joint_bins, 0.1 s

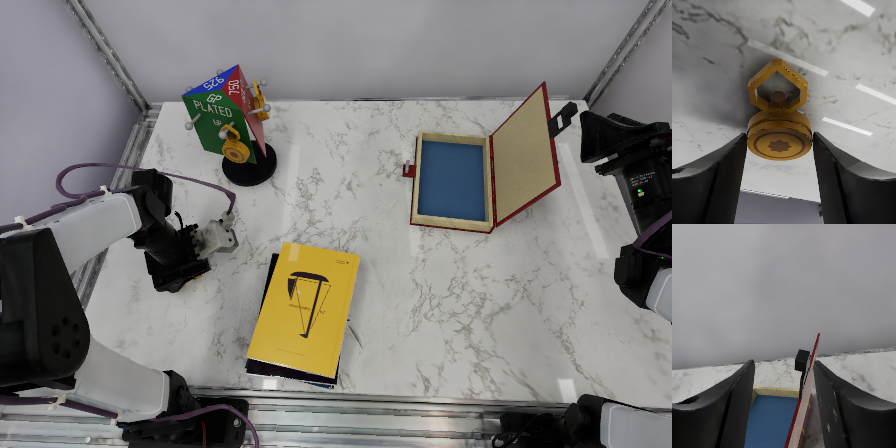R joints -14 79 32 63 -20 23, 416 -328 284, 95 13 27, 21 -94 -29, 47. L joints 11 96 52 -45 -1 75, 251 392 18, 2 0 -100, -90 -44 -2, 52. Camera -3 24 704, 48 7 -87, 5 -100 -5

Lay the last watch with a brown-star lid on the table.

128 128 128 128 128 128 133 128 123 136 115 128 127 197
